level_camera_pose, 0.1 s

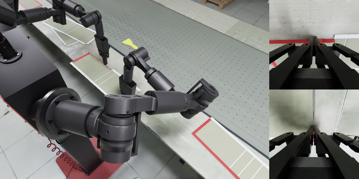R -46 875 569, -7 100 7, 70 10 -71, 2. L -209 867 901, 0 100 -1, 69 -1 -72, 0. Camera 893, 0 80 60, 100 0 0
R488719392493600507570510429002 L448717475500600499569499428000

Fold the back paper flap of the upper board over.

R489719391494600506569508429000 L446717474500600499569499427000
